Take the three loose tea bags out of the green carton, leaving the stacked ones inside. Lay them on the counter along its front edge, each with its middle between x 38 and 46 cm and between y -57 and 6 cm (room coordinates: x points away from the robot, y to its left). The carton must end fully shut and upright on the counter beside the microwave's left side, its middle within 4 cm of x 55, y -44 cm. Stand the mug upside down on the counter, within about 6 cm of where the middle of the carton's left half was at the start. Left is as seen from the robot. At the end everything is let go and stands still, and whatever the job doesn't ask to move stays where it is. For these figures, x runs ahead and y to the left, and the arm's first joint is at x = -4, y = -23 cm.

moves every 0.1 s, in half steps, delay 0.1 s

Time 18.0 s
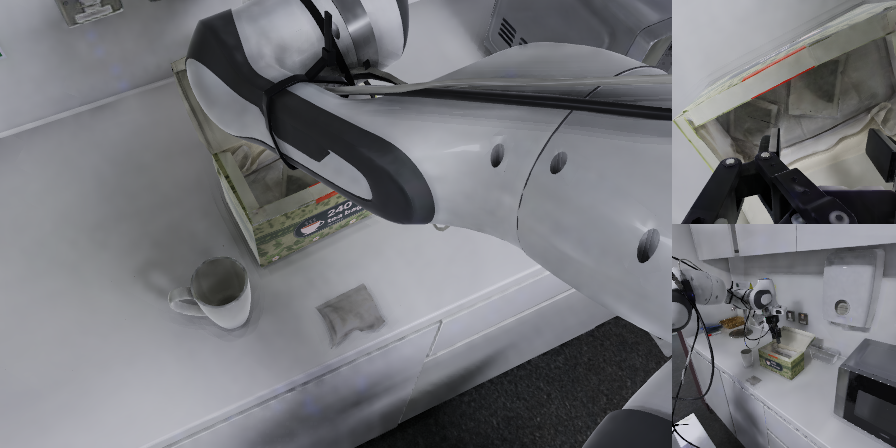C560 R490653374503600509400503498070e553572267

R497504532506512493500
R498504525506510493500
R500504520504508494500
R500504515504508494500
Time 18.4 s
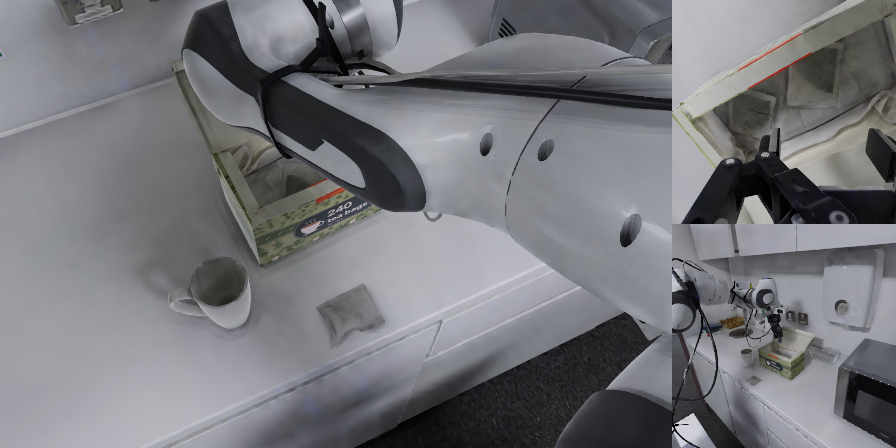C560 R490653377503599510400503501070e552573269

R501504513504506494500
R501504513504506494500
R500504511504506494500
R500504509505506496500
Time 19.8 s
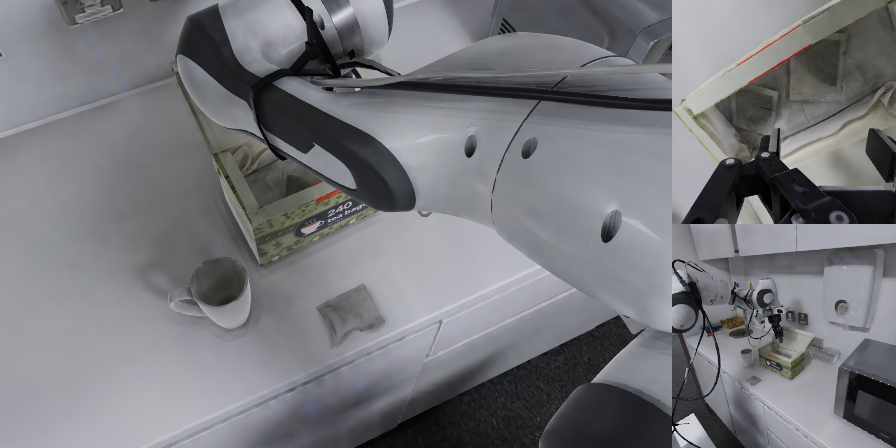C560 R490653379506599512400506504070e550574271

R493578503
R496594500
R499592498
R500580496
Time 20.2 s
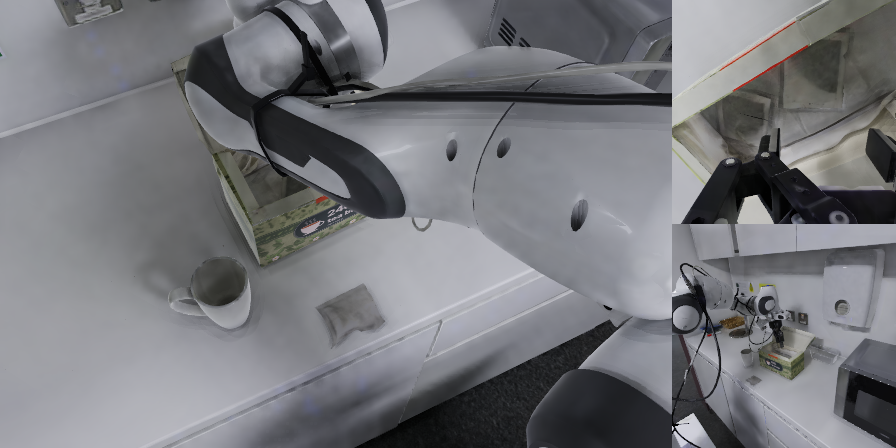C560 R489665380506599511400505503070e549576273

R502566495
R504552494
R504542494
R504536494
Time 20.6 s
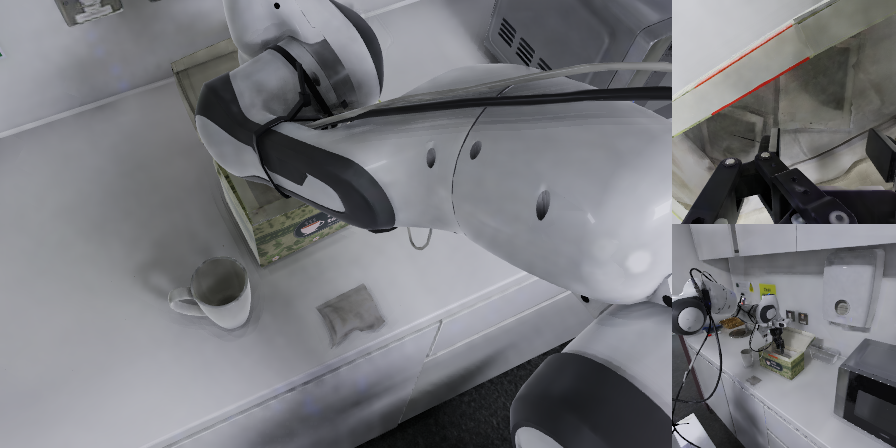C560 R488674380506599511400505503070e548577275

R504530494
R504526494
R504524494
R505524496
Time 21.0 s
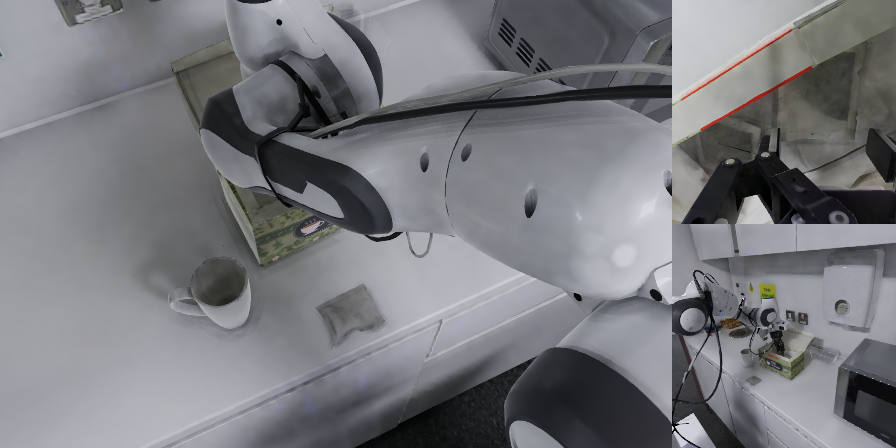C560 R488677380506599511400505503070e548578276

R505526496
R505522496
R505516496
R504510494
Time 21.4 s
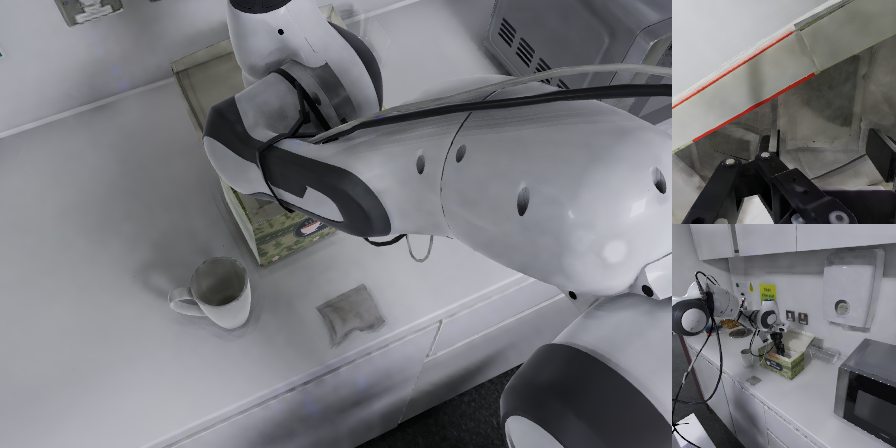C560 R488680380506599511400505503070e548578276

R504508494
R504508494
R504508494
R504508494
R504508494500498500460
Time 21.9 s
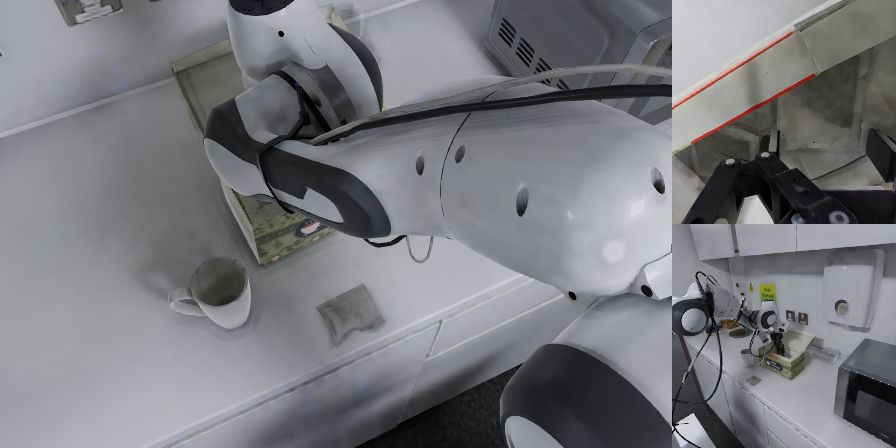C560 R488680380505599512400505503070e548578276

R504508494499498498460
R506508493497498499460
R513512494497500497460
R515514495497500497460
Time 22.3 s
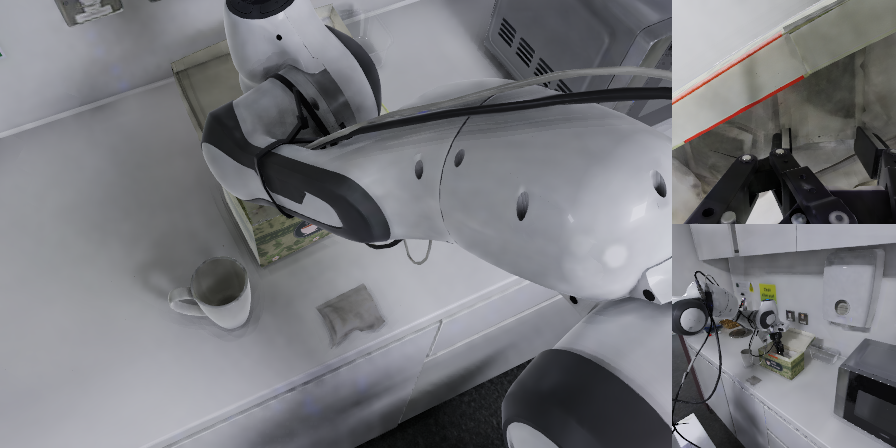C560 R487679380504599513400504503053e548578275

R515514495497500497460
R515514495497500497460
R515514495
R515514495
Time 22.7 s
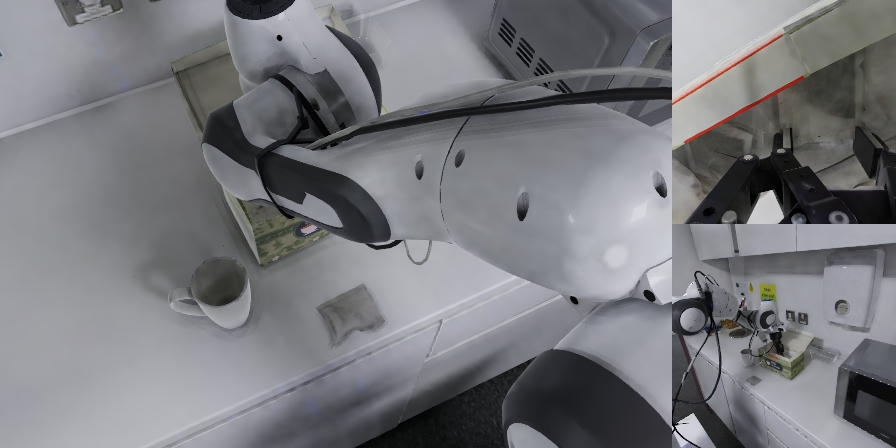C560 R487679380504599514400504503052e548578275

R515514495
R515514495
R515514495
R515514495
R515514495
R515514495
R515514495
R515514495
R515514495
R515514495
R515514495
R515514495
R515514495
R515514495
R515514495
R513500499497490497490
R511486504497480497490
R505478511496464495490
R501470517497452497490
R499458522497446497490
R497448528496446500490
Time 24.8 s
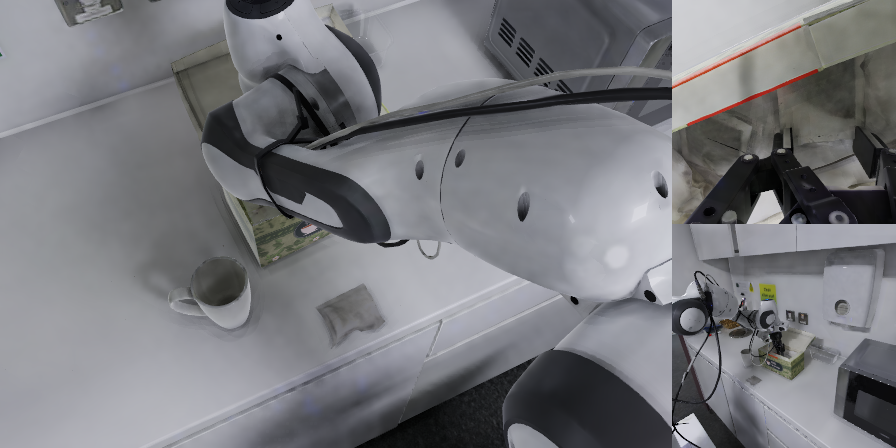C560 R487678380504599514401506489052e548578275

R498406525496460500490
R496368515494474501490
R502344495492482501490
R513334475491486504490
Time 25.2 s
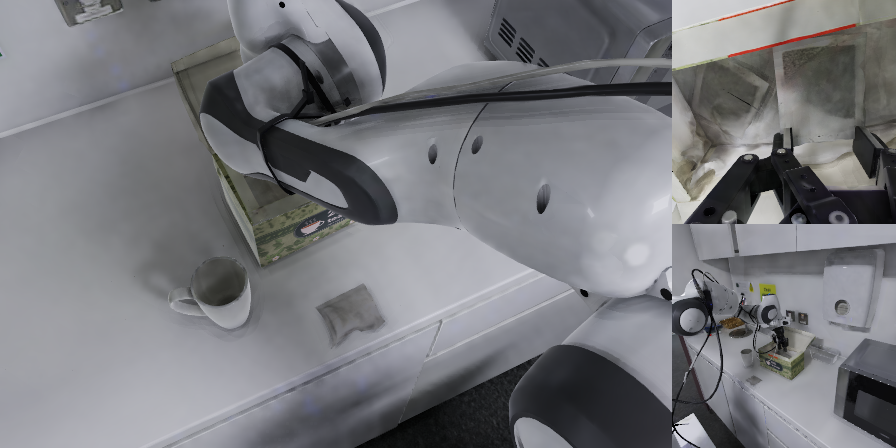C560 R488667384504599515404508472052e549577274

R532378449489486505490
R548424431486484504490
R560466417485482505490
R548486429485484505490
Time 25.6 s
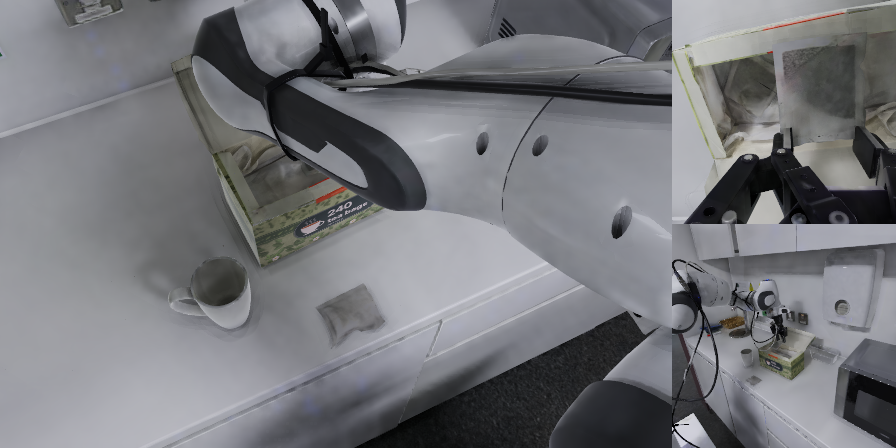C560 R493654379503599513406507468052e553573268

R550494426486484504490
R552494420486482504490
R558494413487482506490
R546488430490484507490
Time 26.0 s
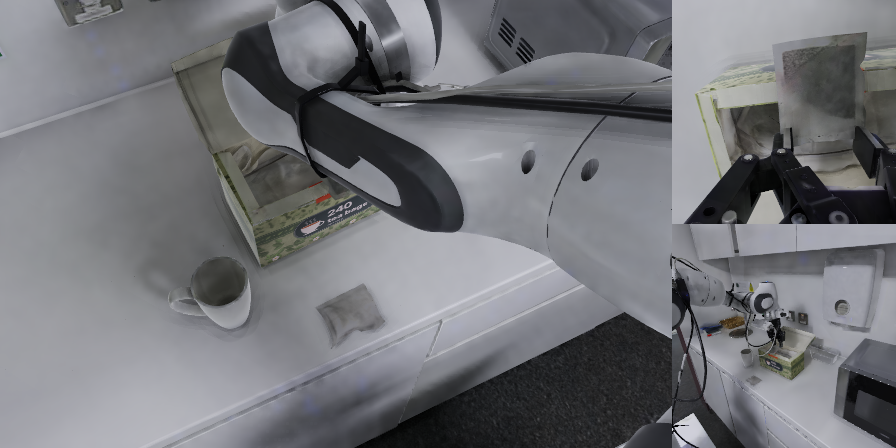C560 R501657370503600507407506463052e556569262

R546494430490484507490
R546504430490482507490
R550516426488482507490
R539508444492484508490
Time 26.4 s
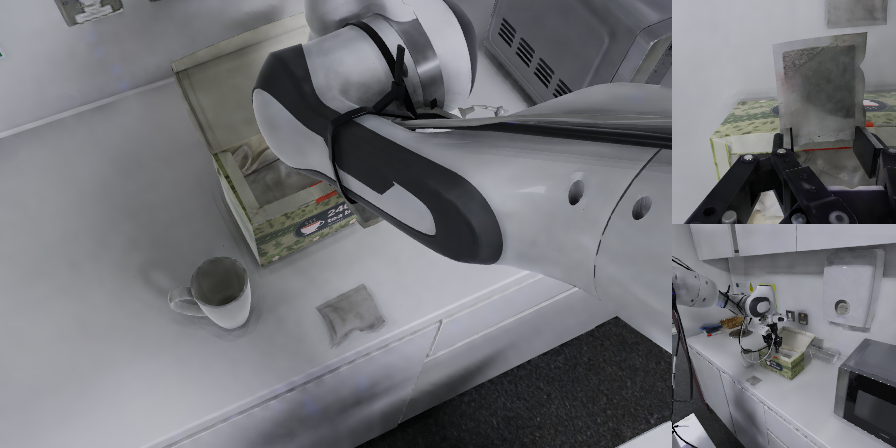C560 R508659362504600502409504459052e559567256

R534520452497488508490
R529532457499490507490
R529548452500492509490
R519532463500494509490
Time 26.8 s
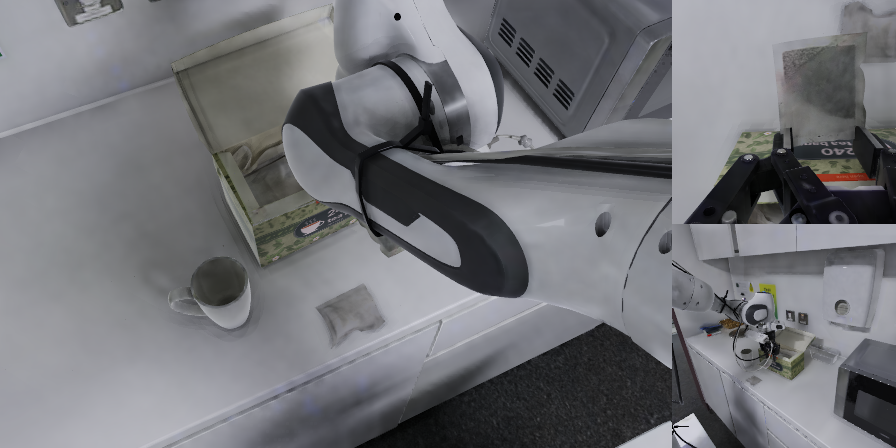C560 R514668354504600500410503456052e562565252

R516538471500494509490
R512544477501494508490
R513558479501494508490
R508540483501494506490
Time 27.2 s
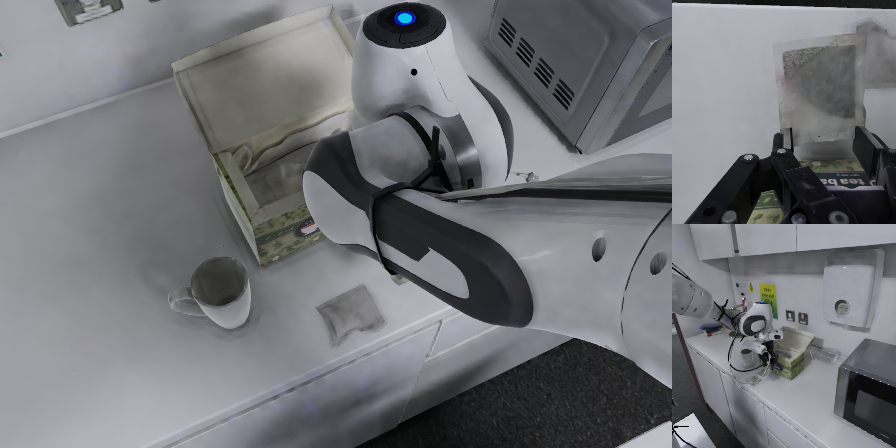C560 R518678350503600500410503456052e562565250

R506540489501494506490
R502536495501494506490
R502538499501494506490
R501536502499494507490
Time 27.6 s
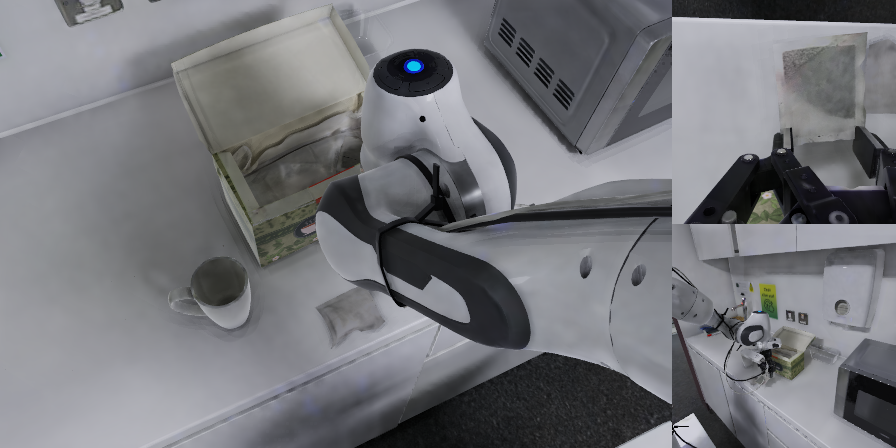C560 R519685347503600500410503456052e562565251

R501530506498494505490
R498514510498494505490
R495508513501494506490
R491506515501494506490
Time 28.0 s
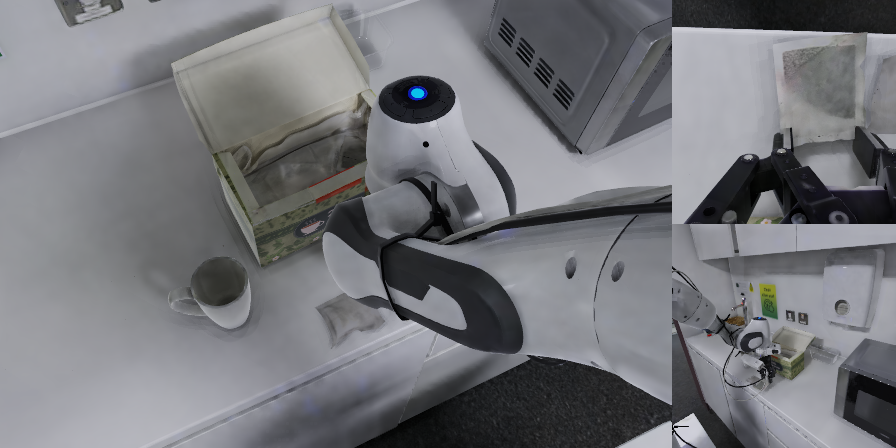C560 R521692345503600500411502455052e562566253

R491506515501494506490
R491506515500494504490
R491508515498494505490
R491508515500494504490
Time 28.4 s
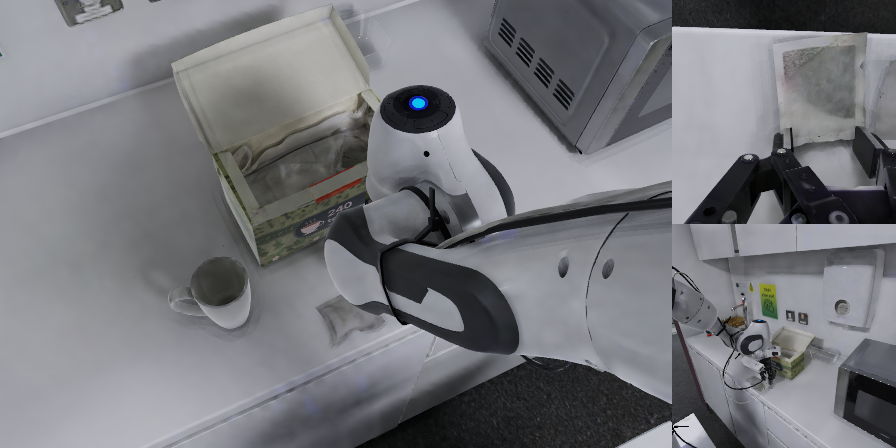C560 R521695345502600500411502455052e561566254

R491502515500494504490
R492496517500494504490
R492492517500494504490
R492492517500494504515
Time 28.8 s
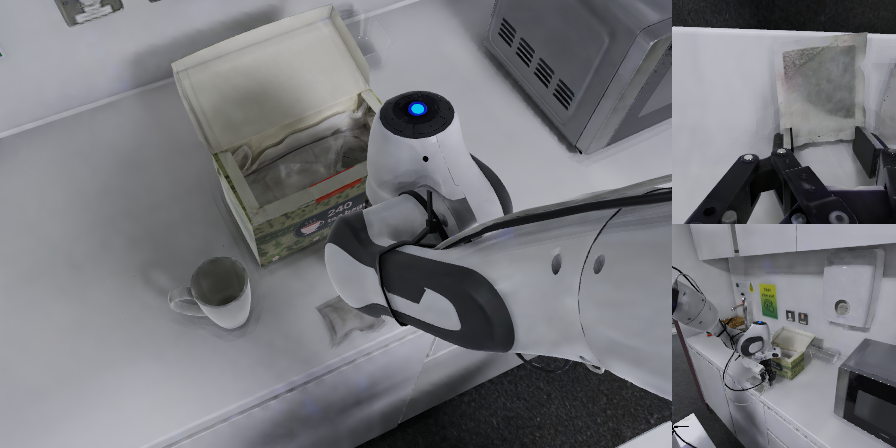C560 R521696345502600500411502455052e561566255

R492492517500494504515
R492492517500494504515
R491492515500496504509
R490492513
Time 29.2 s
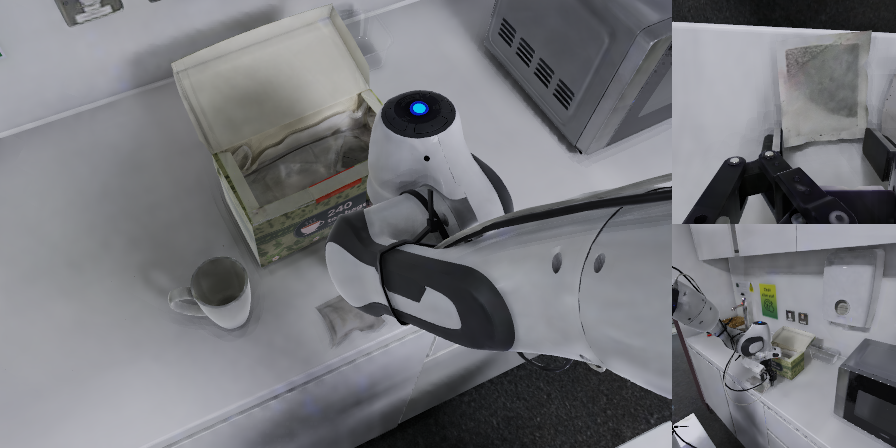C560 R521696346502600500411502454067e561566255

R491494508
R493496503
R496498500
hold
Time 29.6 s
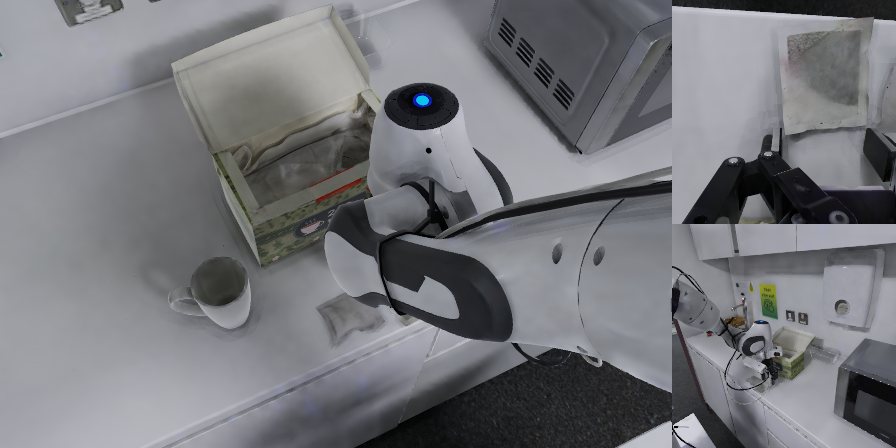C560 R520695348500600501412500453067e561567256

R500500496
R502498495
R502498495
R503498497
R503498497
hold
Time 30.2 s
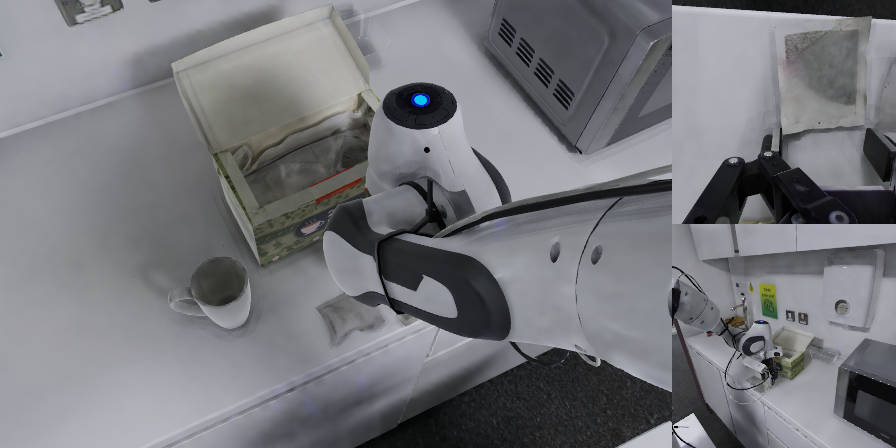C560 R520695347500600500412500453067e561567256

hold
hold
R500454500500498500500
R499410503500494500500
R497370508500486500500
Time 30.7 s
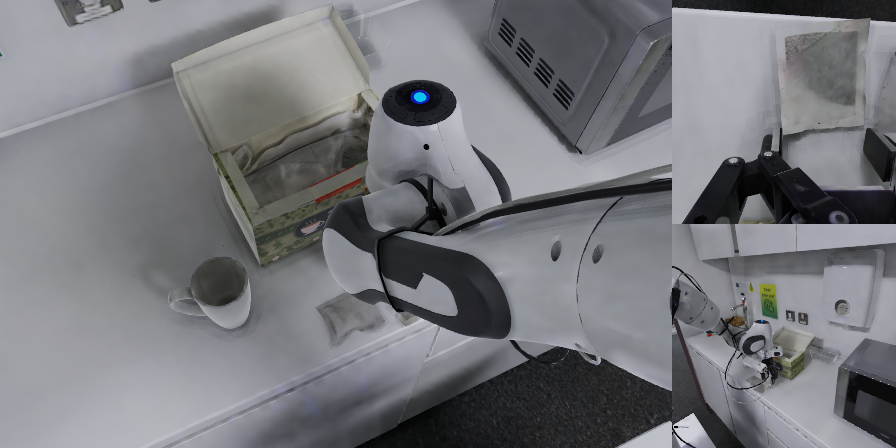C560 R519692348501600499412500453067e561566254

R497344508503480501500
R496340515503474501500
R494346520503472501500
R488374538501464502494
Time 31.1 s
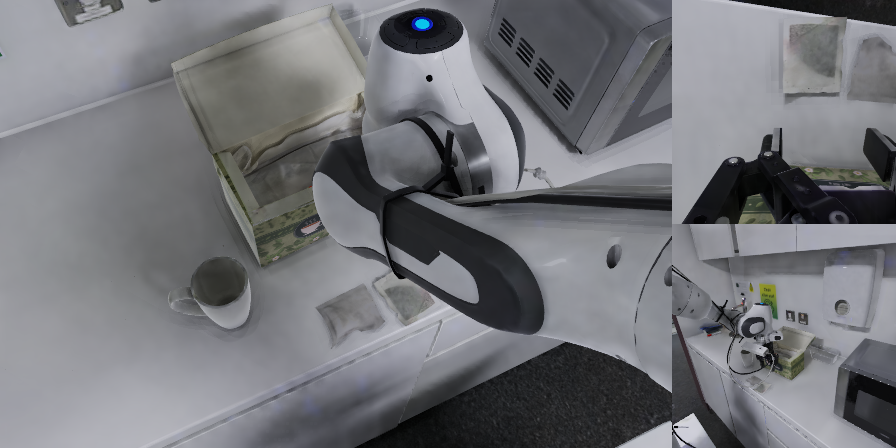C560 R518669350501600499418500443067e563565248

R481400556501460502494
R475434577500456500486
R468462591498454501490
R472488580497464499493
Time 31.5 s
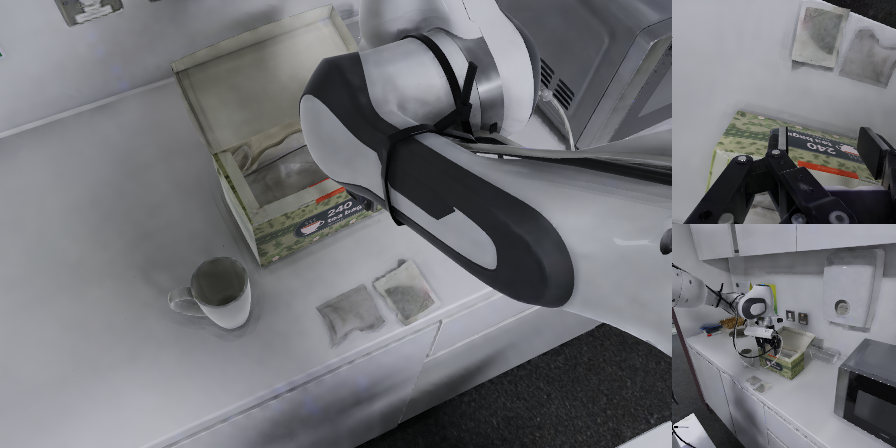C560 R515655356500600501429500429054e563565248

R470502585497466497491
R470508585498466496491
R472504585498466496490
R480504568500476496500
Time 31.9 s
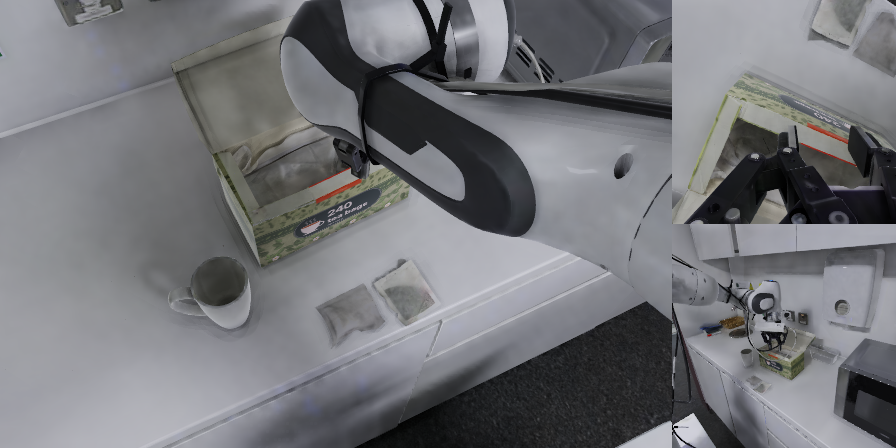C560 R510653367498600499445498417041e560567258

R483504560502480495491
R487504554502482495491
R488502551502482495494
R490502546502484495500
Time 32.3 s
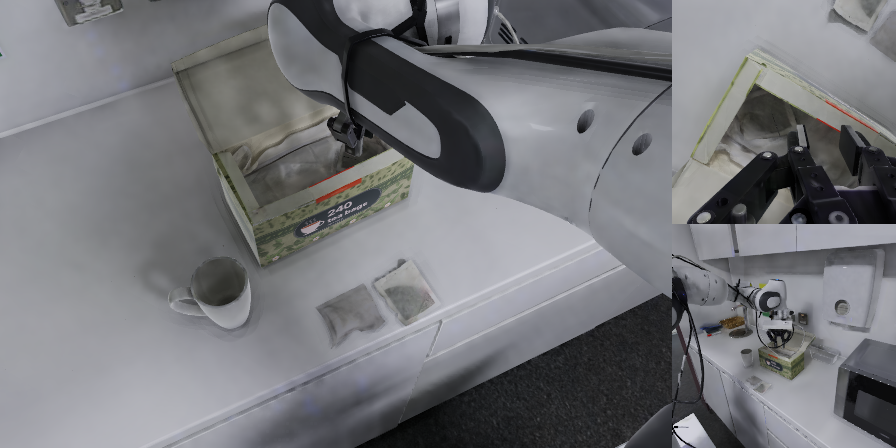C560 R508653373498600498452498412032e558570265

R490504542504486494500
R493504538504488494500
R494504536504488494500
R493504534504488494500
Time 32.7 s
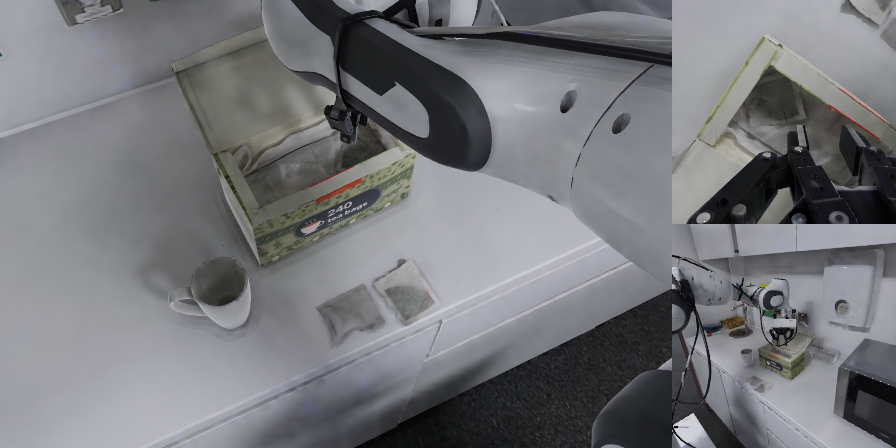C560 R506652377497600499458498409032e557572269

R495506533503488492500
R497506528503492492500
R499508522501494493500
R499508518502496495500
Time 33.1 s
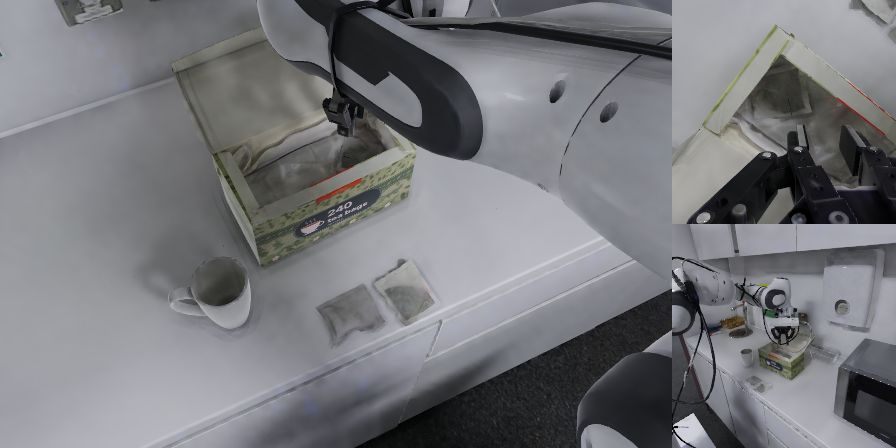C560 R505652379498600498461498408032e556573271

R500508515504496494500
R502506514504498494500
R502506514504498494500
R501506513
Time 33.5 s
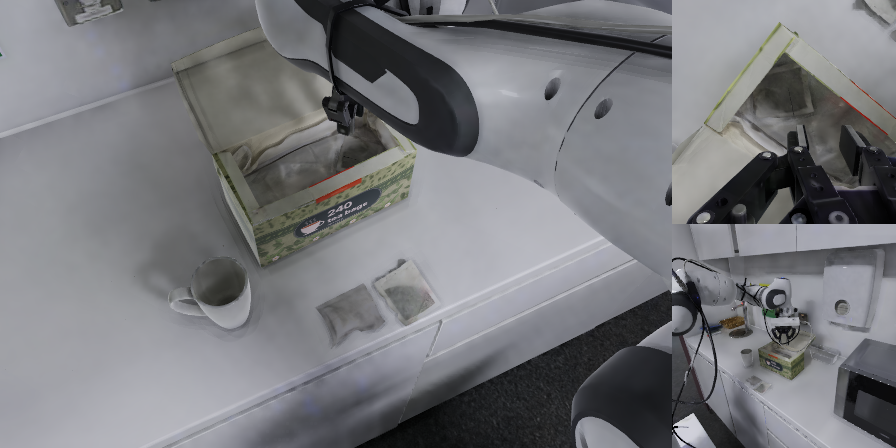C560 R505652379498600499462498408032e556574272

R500506509
R501504506
R500502504
hold
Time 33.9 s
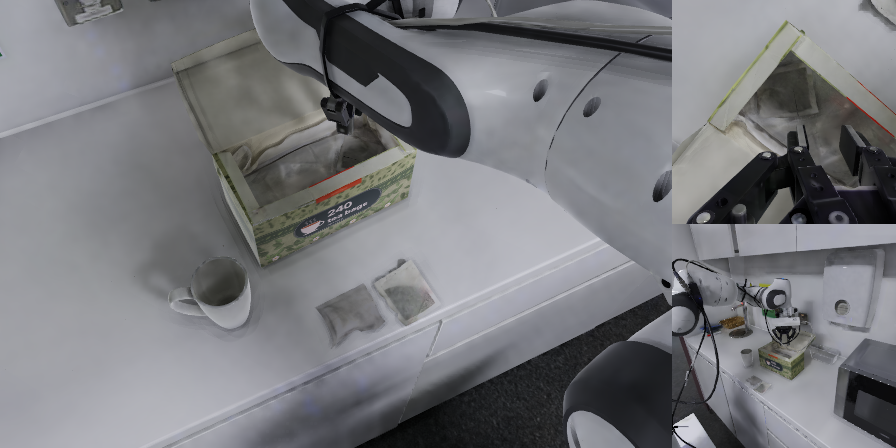C560 R505653380500600499463499407032e555574273

hold
hold
hold
hold
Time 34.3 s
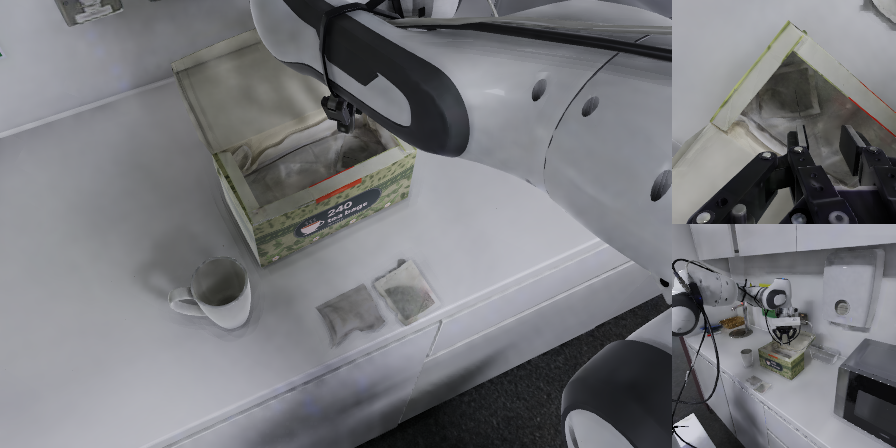C560 R505653381501600499463500407032e555574273

R503530497
R508558492
R510574487
R509588485
R507586486
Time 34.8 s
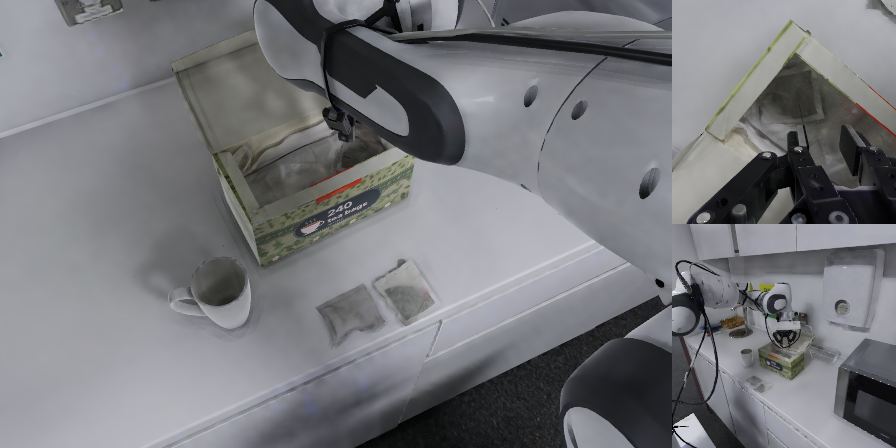C560 R506660381500600500462500407032e555575273

R506574489
R504564489
R505552491
R505544491
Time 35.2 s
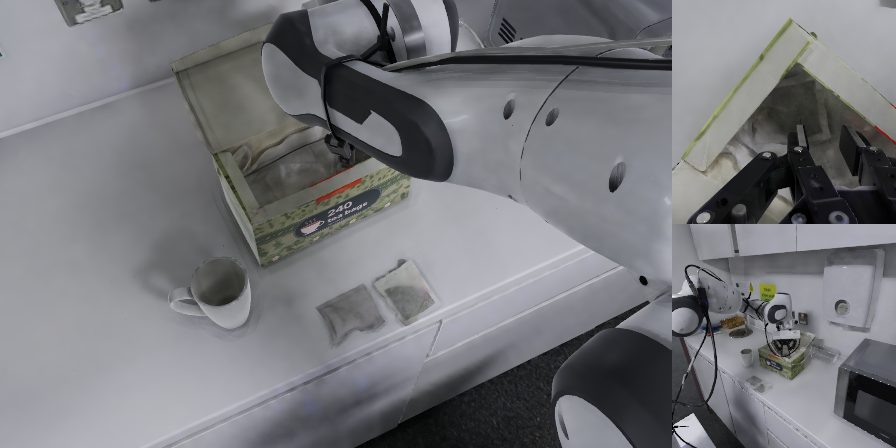C560 R506670380500600499462500407032e554576275

R505536491
R503530492
R504524494
R504524494
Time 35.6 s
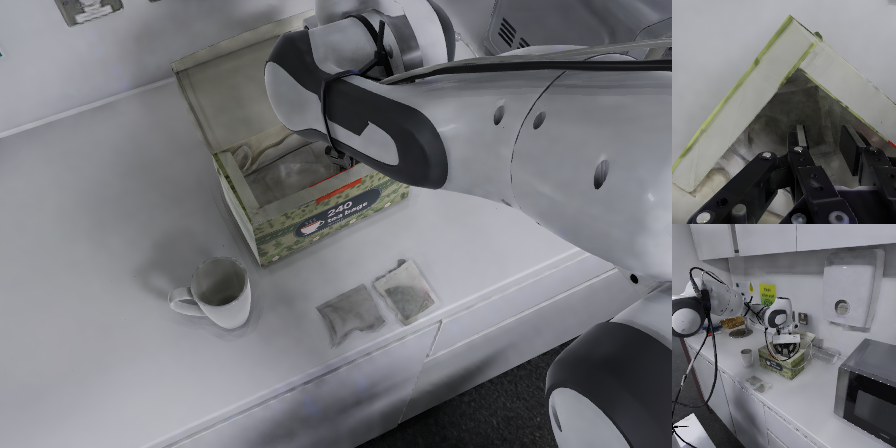C560 R506676380500600500462500407032e554576276

R506524493
R505526491
R505522491
R505516491
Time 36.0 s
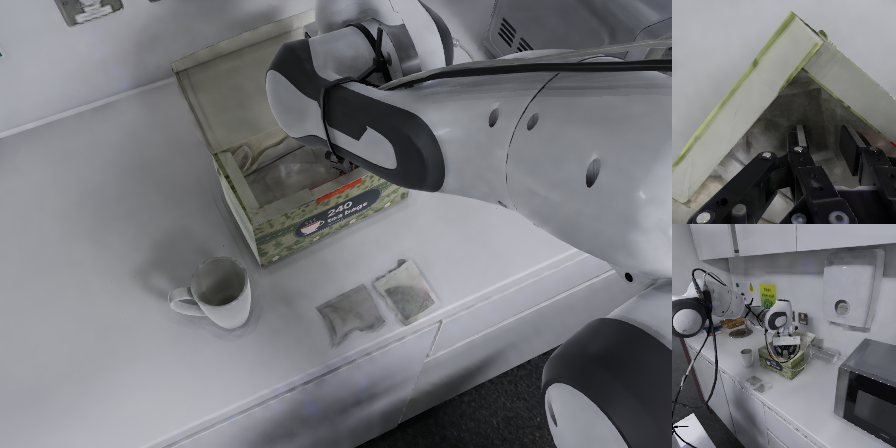C560 R506678380500600500463500407032e554577276

R505512491
R505510491
R505510491
R505510491
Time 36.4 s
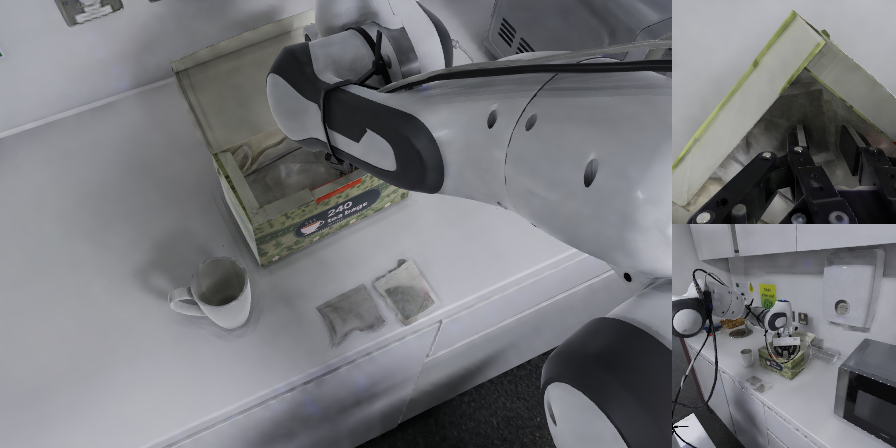C560 R506678380500600500462500407032e554577276

R504508489
R504508489497500499468
R504508489497500499468
R504508489497500499471
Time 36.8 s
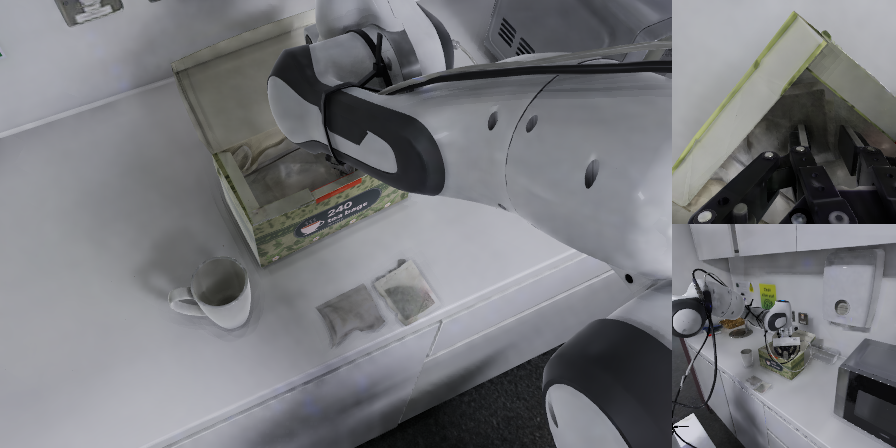C560 R507678381500600502462501407021e554577276

R500510485496500500479
R501510487496500500481
R501510487496500500483
R499510487496500500483
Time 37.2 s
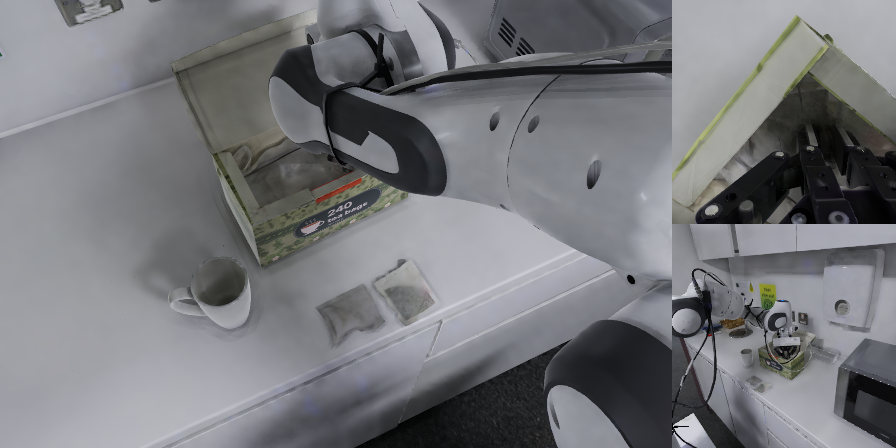C560 R507678381500600502462501407017e554576276

R499510487496500500483
R499510487
R499510487
R499510487
R499510487
R499510487
R499510487
R499510487
R499510487
R499510487
R499510487
R499510487
R499510487
R499510487
R499510487
R499510487
R499510487
R499510487
R486492489
R472474491
R457448491
R442424493
R453384497
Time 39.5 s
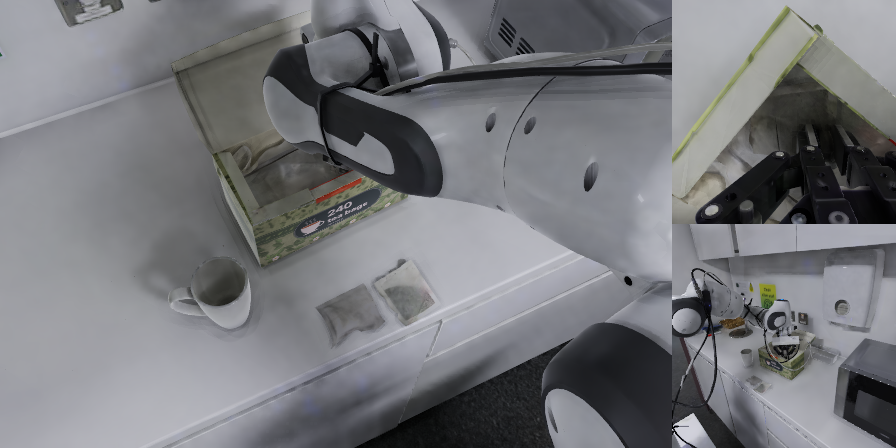C560 R503676380501600501462501407017e553576275

R470350502
R489328505
R497316503
R520334496498508501490
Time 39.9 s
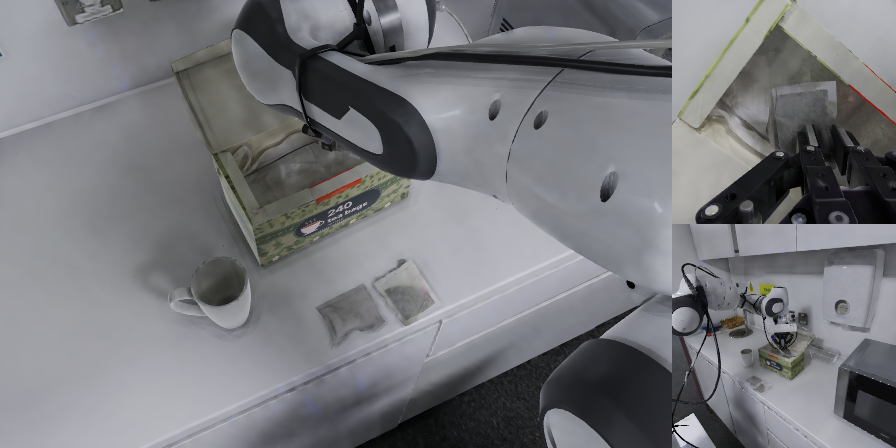C560 R499657380501600501462501407017e553575273

R540358491498516501490
R567408484496526502490
R585448480496532502490
R592474475497534503490
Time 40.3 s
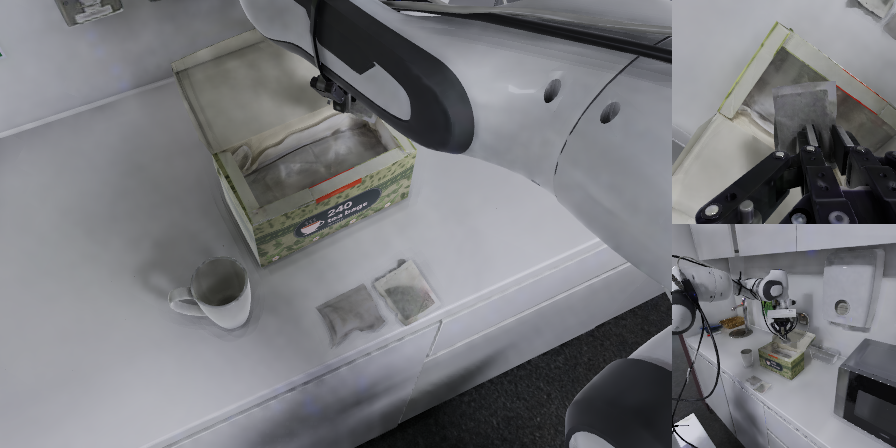C560 R507642380502600502453502412017e556573269

R594488465495536504490
R592490462496536506490
R585488460499536507490
R584488463501536508490
